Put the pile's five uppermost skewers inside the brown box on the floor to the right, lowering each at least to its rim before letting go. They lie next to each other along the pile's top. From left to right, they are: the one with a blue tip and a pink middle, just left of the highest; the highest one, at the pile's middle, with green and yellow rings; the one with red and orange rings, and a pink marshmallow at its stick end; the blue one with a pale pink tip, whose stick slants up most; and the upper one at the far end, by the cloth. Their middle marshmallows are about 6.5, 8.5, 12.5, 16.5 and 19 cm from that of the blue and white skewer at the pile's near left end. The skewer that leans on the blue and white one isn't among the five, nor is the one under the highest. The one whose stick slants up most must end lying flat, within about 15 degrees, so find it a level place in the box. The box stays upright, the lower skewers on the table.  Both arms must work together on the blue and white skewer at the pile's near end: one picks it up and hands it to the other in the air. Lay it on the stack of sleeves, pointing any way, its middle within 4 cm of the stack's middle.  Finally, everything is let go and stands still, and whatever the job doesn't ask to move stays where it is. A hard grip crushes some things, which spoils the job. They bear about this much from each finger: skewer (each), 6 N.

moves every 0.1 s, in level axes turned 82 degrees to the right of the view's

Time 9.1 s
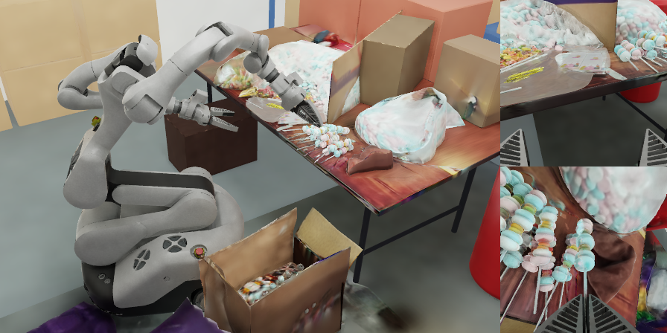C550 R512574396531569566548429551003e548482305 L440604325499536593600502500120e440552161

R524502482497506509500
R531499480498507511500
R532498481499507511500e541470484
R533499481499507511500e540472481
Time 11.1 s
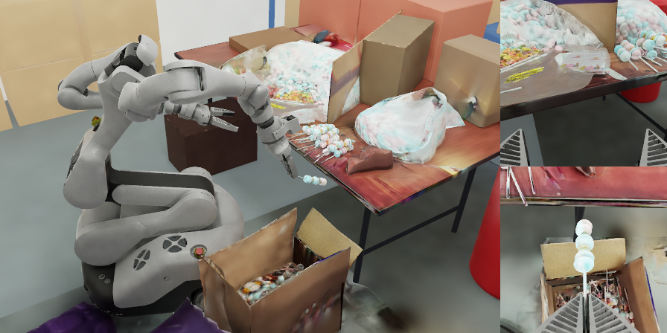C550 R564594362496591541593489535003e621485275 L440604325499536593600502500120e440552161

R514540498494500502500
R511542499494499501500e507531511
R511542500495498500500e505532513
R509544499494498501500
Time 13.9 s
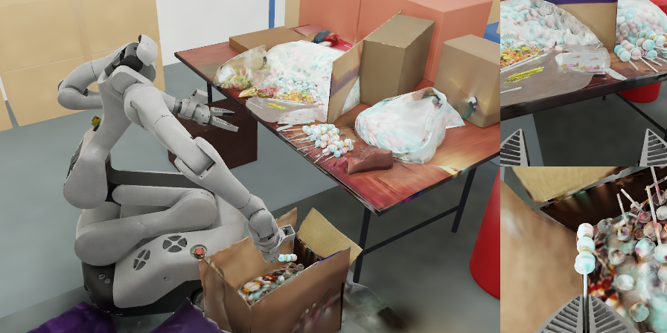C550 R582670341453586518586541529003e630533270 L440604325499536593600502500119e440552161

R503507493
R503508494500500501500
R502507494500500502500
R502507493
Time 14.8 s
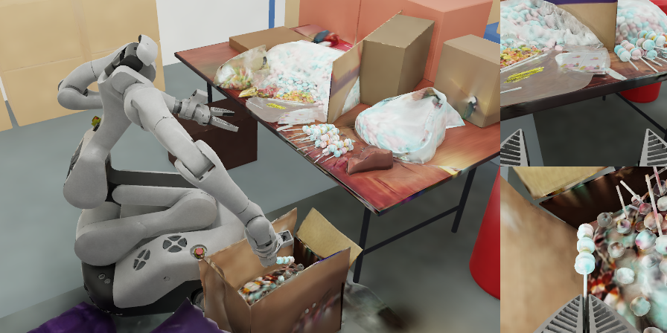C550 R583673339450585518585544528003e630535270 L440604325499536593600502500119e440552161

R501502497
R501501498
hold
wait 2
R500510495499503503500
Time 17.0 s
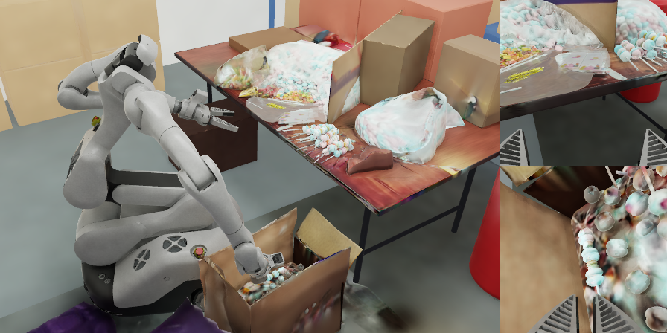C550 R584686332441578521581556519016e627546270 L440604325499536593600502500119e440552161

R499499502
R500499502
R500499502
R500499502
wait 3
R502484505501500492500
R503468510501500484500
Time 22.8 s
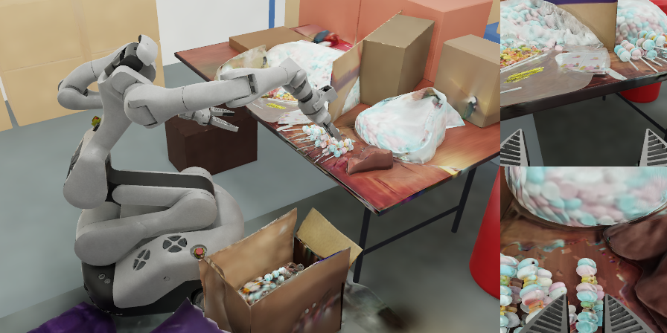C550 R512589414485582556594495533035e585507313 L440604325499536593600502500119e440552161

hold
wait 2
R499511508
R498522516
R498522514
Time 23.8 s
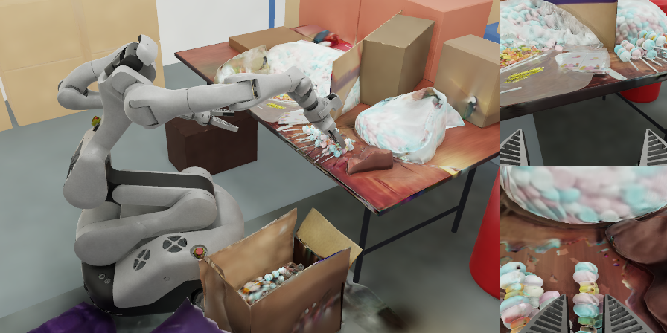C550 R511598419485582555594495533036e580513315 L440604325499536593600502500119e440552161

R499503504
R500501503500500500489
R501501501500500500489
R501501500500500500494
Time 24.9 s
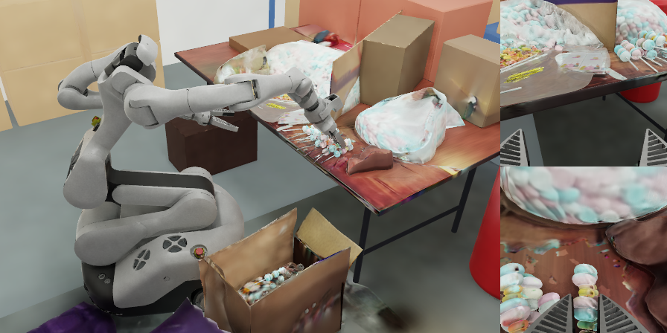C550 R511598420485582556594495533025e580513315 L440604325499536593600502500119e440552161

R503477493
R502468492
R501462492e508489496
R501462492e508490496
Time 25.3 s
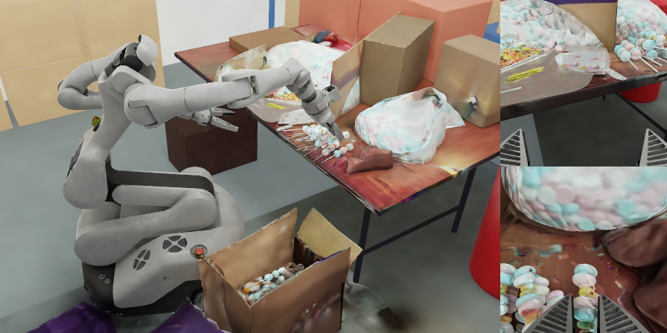C550 R512588416485582556594495533025e583509314 L440604325499536593600502500119e440552161

R502478495
R500489498
R498494500
R497494500
R497494500
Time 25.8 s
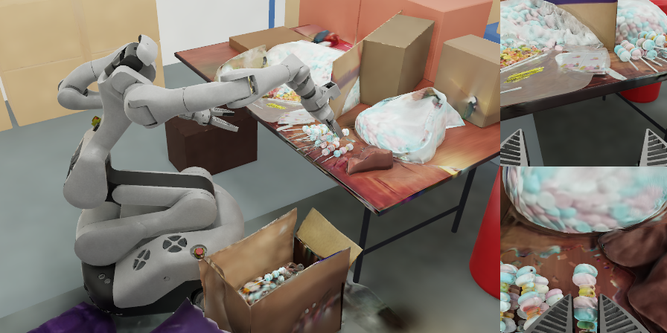C550 R513585416485582555594495533025e584508314 L440604325499536593600502500119e440552161

R497494500
R498496500
R499497500
hold
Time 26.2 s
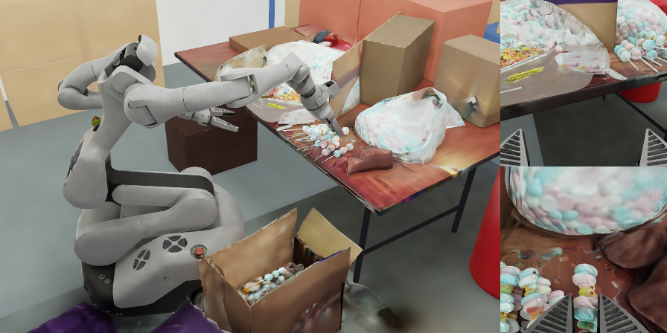C550 R512584415485582556594495533025e585507313 L440604325499536593600502500119e440552161

hold
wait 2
R511500491
R523501482498501500500
R530500479498502501500
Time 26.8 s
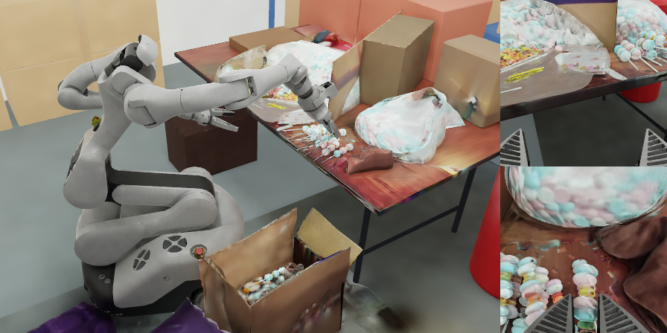C550 R517583411485582554594496533025e590506311 L440604325499536593600502500119e440552161

R532501479498503500500
R532502478498503501500
R532501479498503501500
R532501479498503501500
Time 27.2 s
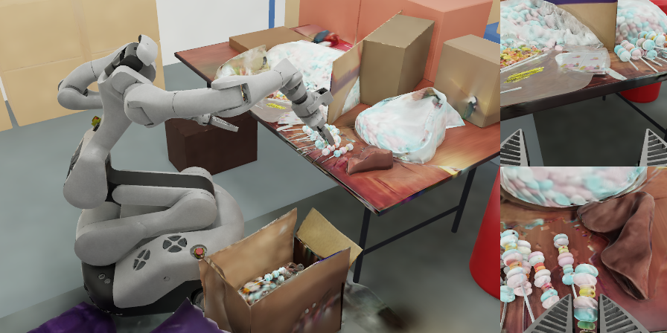C550 R529584402486584553595497530025e602506305 L440604325499536593600502500119e440552161

R531501478
R531504477498502500500
R532505478498503500500
R531508478497503500500
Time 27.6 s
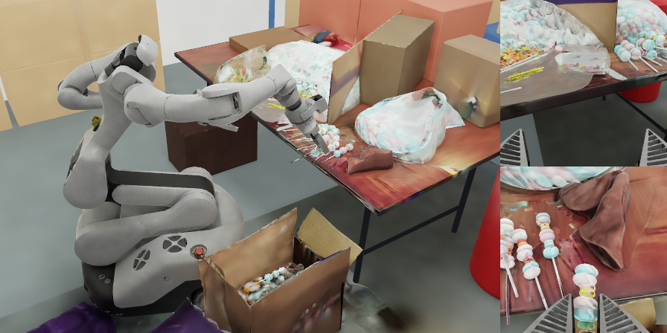C550 R539584394487585551596498528025e611506298 L440604325499536593600502500119e440552161

R530511477497502501500
R529515478497502500500
R528517480497502500500
R527521481497502500500
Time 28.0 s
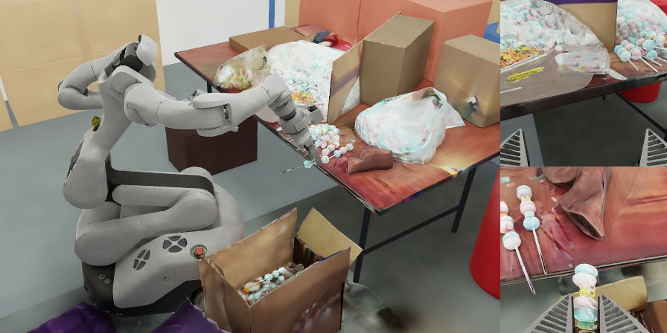C550 R550590385488587548597500525025e619510290 L440604325499536593600502500119e440552161

R526524482497502500500
R522528482496501500500
R520531482495501500500
R519534483495501499500
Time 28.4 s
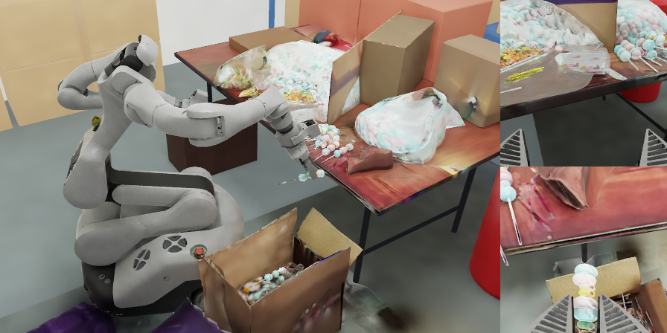C550 R559599379489589544597501523025e624514284 L440604325499536593600502500119e440552161

R518536484496501499500
R515538484495501500500
R513538486495501500500
R514538488496501499500
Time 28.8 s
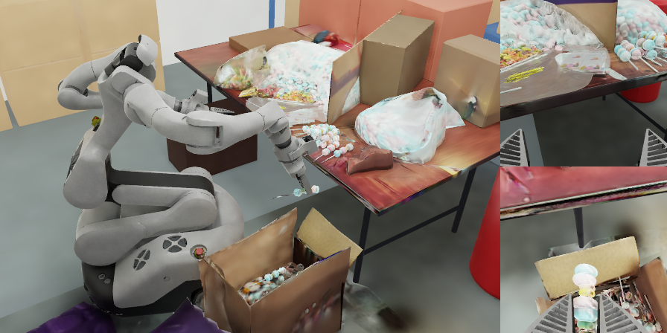C550 R564612374490591539598502522025e625519282 L440604325499536593600502500119e440552161

R514539489496501499500
R514539489496501500500
R514539489496501500500
R514539489497501500500
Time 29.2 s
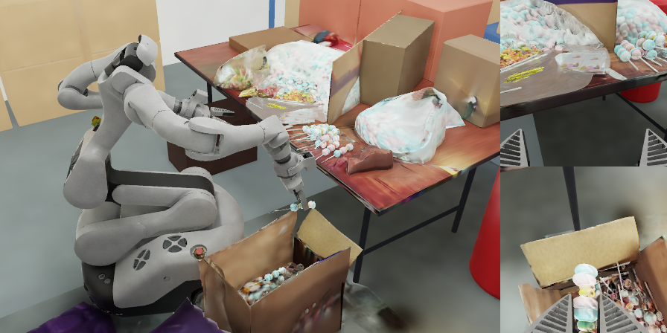C550 R569625371490593535598502521025e626523281 L440604325499536593600502500119e440552161

R515539489497500500500
R515539489
R515539490498499499500
R514539490499498500500
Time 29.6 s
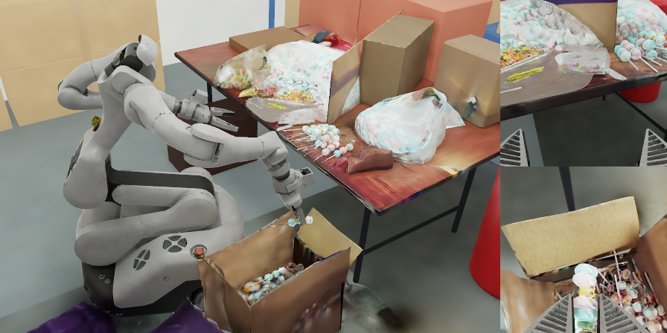C550 R574638368490594533597503523025e627528279 L440604325499536593600502500119e440552161

R515539491e503519491
R515540491500498500500e503519490
R515541490501497500500
R515540491502496500500
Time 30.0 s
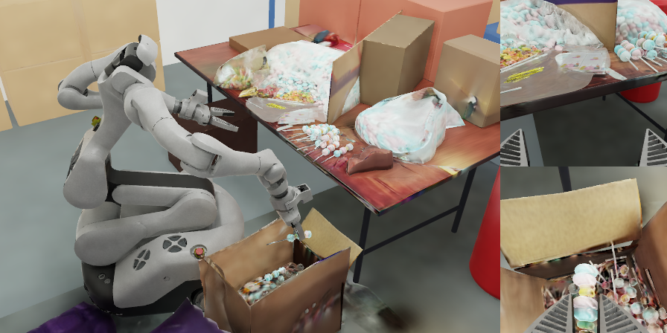C550 R579652367488593535596502528025e627534276 L440604325499536593600502500119e440552161

R516540492502496500500
R515539492502495501500
R515539491502495501500
R515539489502496500500
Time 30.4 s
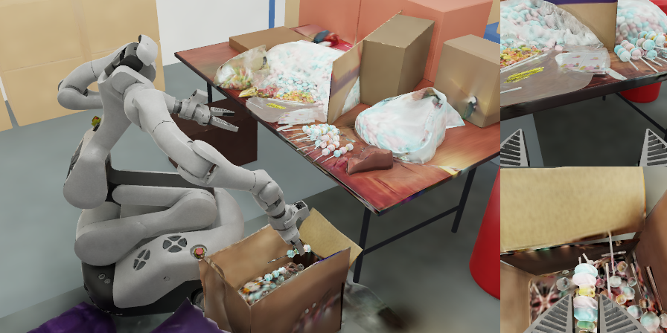C550 R584665366485591538594502534025e628538273 L440604325499536593600502500119e440552161

R514540487502496500500
R510537485502496500500
R508532485501497500500
R506526486500497500500
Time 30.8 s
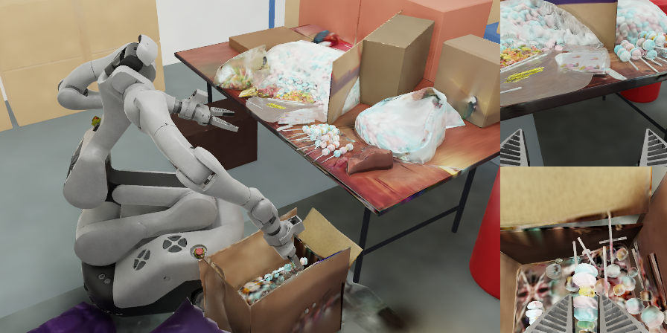C550 R588676363483590540592501538025e628542271 L440604325499536593600502500119e440552161

R504517490
R503514490500498500500
R503514491
R504515490
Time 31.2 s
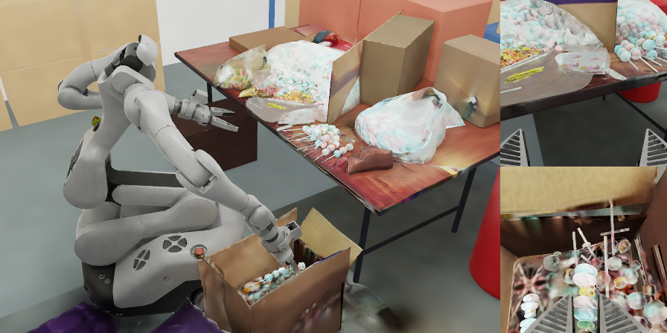C550 R589681361482589541592501540025e627544270 L440604325499536593600502500119e440552161

R503513491500499500500
R502511491
R502510491500498500500
R502509493
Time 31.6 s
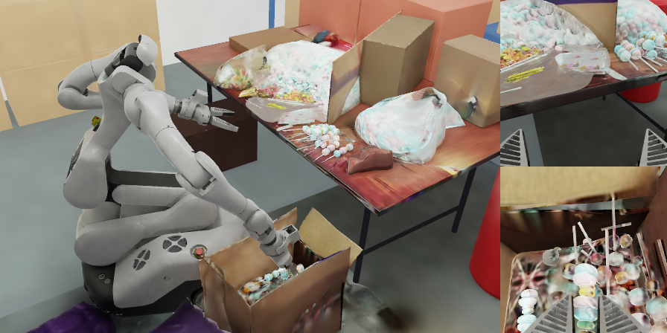C550 R589683360481589541591501541025e627545270 L440604325499536593600502500119e440552161

R502510493
R502510492
R501508493
R501505494500499499515
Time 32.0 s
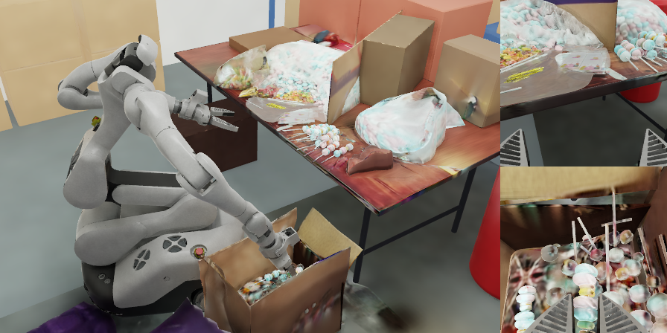C550 R590685359481589541591500541027e627546270 L440604325499536593600502500119e440552161

R501504495500499500515
R500504494500499500510
R501504494
R501504494
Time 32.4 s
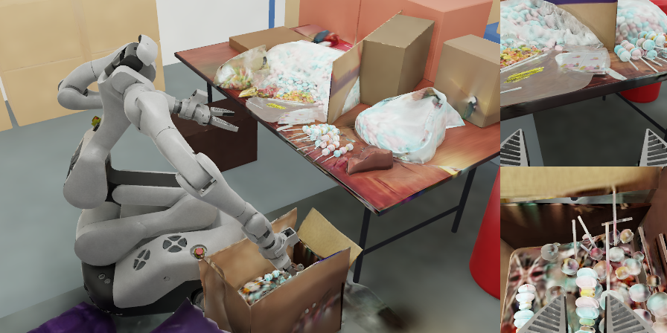C550 R590686359481589542591500541039e627546270 L440604325499536593600502500119e440552161

R500502496
R500501498
hold
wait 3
R496481502494506499500
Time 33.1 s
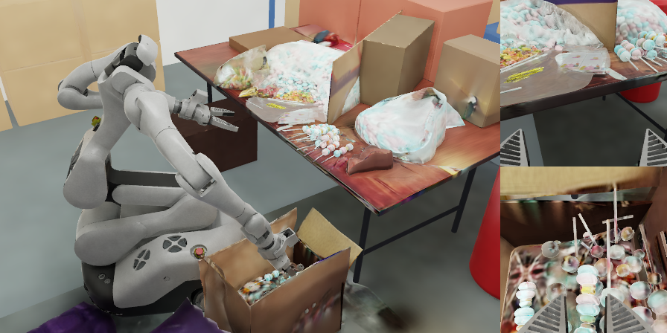C550 R590686357482590540592501540039e627546270 L440604325499536593600502500119e440552161

R493462504489512498500
R484443516492511498500
R480440518494508498500
R476440517496506499500
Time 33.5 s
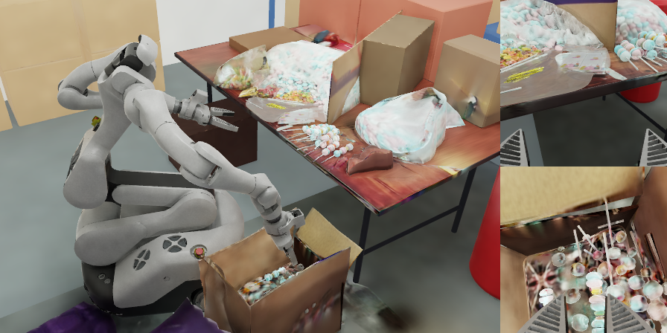C550 R585668359490595530597502526039e627539275 L440604325499536593600502500119e440552161

R474440518497504499500
R474442518498503500500
R474442520500502500500e495489513
R474442521503502501476e497492509
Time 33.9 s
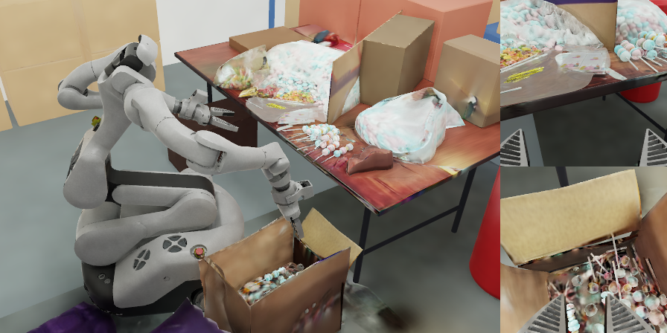C550 R575645366491595529598503521033e625532281 L440604325499536593600502500119e440552161

R475449514502501501476
R476448516504500502489
R474443523507499502500
R474444522508499502500
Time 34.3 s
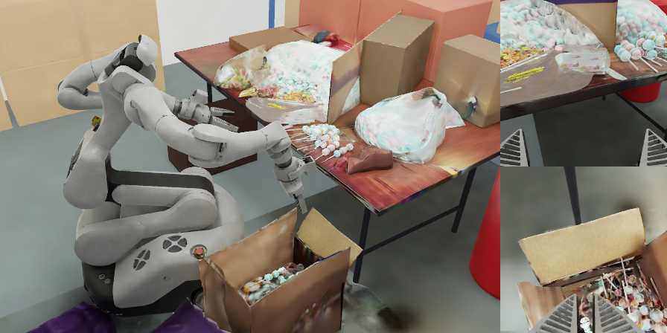C550 R566626372490593534598503520015e624528283 L440604325499536593600502500119e440552161

R474444523508499502500
R471444523508498503500
R470445524509496503500e495491509
R466448523508494503500e492491513
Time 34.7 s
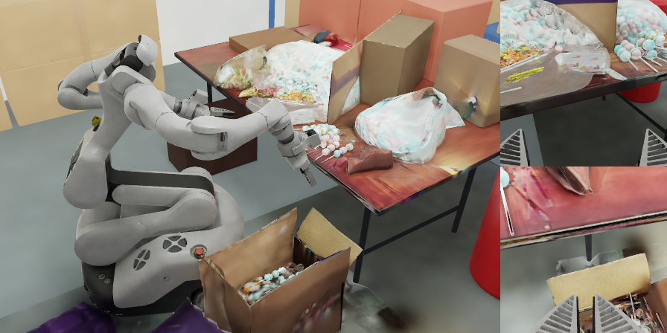C550 R556607381486589544597504523015e623523285 L440604325499536593600502500119e440552161

R464457516505492503500
R462461516503489502500
R461461518503488502500
R463469516502487502500
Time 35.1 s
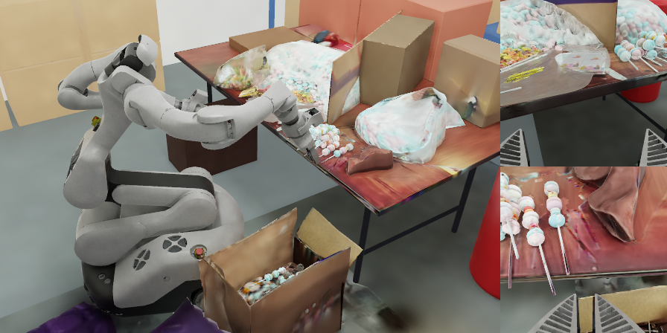C550 R540592387475586545592507539015e617518293 L440604325499536593600502500119e440552161

R467475514502487501500
R468480511501487500500
R466482510500486501500
R465483511499485501500e471497524
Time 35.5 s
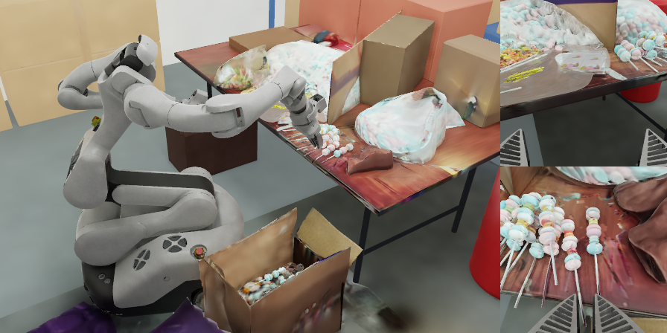C550 R527584392466585540583507555015e609515301 L440604325499536593600502500119e440552161

R466485510499486500500e469497523
R479496502498492500500
R480499503499493500500
R479499507500492501500
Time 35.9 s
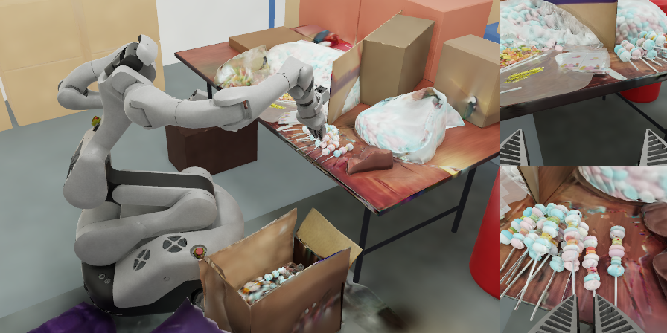C550 R518582395461585534575508566015e601514307 L440604325499536593600502500119e440552161

R476499506499492501500
R486499503499496500500e488492506
R491503502e493493503
R492501505
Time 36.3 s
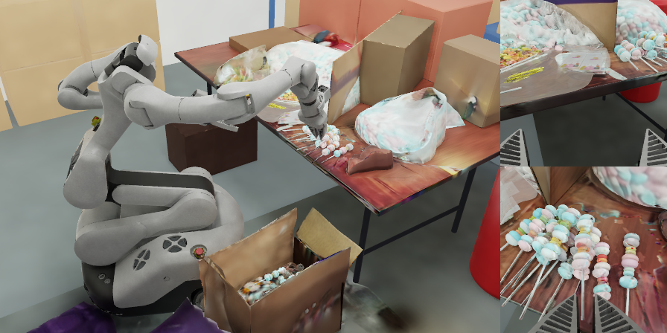C550 R514584396459586531571508570015e596513310 L440604325499536593600502500119e440552161

R492502504
R494504503
R495506502
R496505502
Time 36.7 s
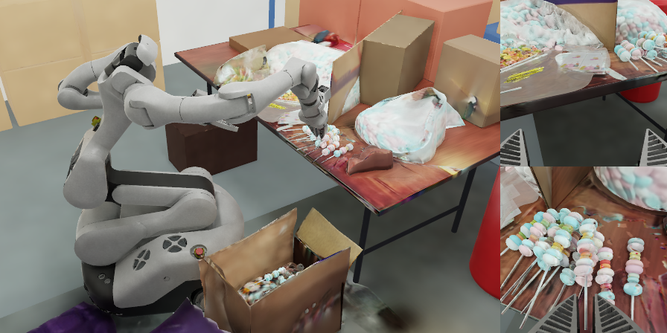C550 R511586397459585531571509570015e594514311 L440604325499536593600502500119e440552161

R497505503
R498505503
R497505503e498496500
R498503502e499495500
